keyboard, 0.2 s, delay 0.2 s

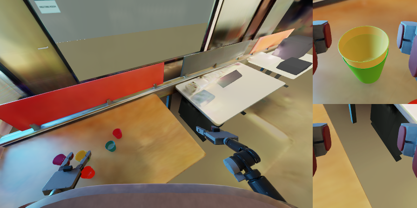R 398 765 453, -2 69 72, 100 1 2, 105. L -581 859 284, -17 43 89, 98 14 12, 106. Base. Camera 972, 0 73 69, 100 0 0

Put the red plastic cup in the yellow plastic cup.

L> d8 r14 s15 k6 q1 l2 x1
